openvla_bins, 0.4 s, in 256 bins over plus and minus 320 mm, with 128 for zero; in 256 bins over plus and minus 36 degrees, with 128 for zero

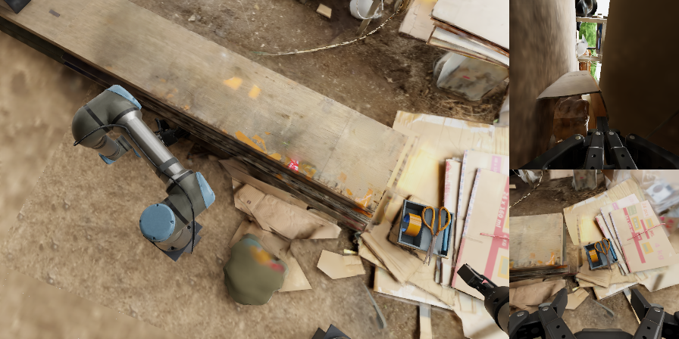R 550 264 784, 27 -11 96, 82 55 -17, 88. L -289 -221 1602, 90 -43 0, -12 -25 -96, 1. Camera 1545, 0 -31 -95

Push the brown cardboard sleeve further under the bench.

128 128 128 128 128 128 255 130 127 128 128 128 128 1
